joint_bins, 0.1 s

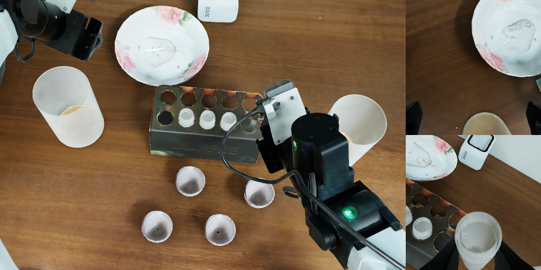R joints 24 57 34 -9 12 -12, 317 -143 201, 85 17 -50, 34 -89 29, 28. L joints -3 108 97 -51 11 20, 467 201 191, 45 -21 -87, -43 -90 0, 87. Camera 4 3 856, 38 -4 -92, 1 -100 4

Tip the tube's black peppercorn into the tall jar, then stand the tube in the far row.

128 134 130 132 128 128 60 128 128 128 128 128 128 227
